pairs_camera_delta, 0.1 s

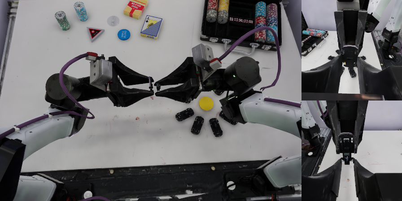R 25 -33 642, -99 3 -14, -8 -92 38, 28. L -8 -37 624, 98 -14 -13, 8 92 -38, 29. Camera 803, 0 -37 -93

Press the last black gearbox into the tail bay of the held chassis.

R: position x=+0 y=+0 z=+0 rotation rx=+0.1 ry=+0.0 rz=+0.0 grip=-28 | L: position x=+0 y=+0 z=+0 grip=-29
